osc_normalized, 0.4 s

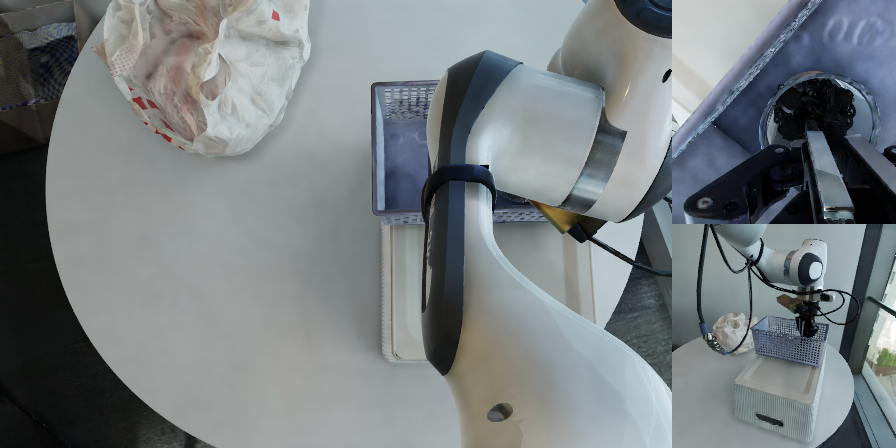R 661 -210 225, -2 0 -100, 75 66 -2, 13. Camera 447 -10 933, 19 6 -98, -2 -100 -7

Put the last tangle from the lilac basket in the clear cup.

[-0.003, 0.008, -0.002, -0.005, -0.007, -0.007, 0.41]
